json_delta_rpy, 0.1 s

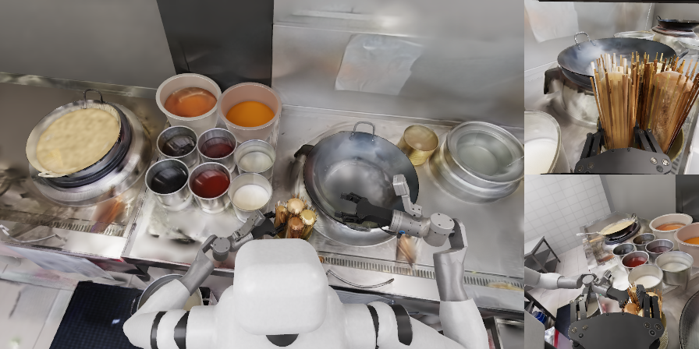R 327 -203 473, 38 92 -12, 87 -40 -29, 72. L 421 -49 184, 51 -84 -17, -85 -52 2, 39. Camera -93 42 1293, 54 -2 -84, -3 -100 1

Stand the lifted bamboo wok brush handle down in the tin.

{"right": {"grip": 1.00}, "left": {"position": {"x": 0.7, "y": 0.4, "z": -0.2}, "grip": 0.76}}
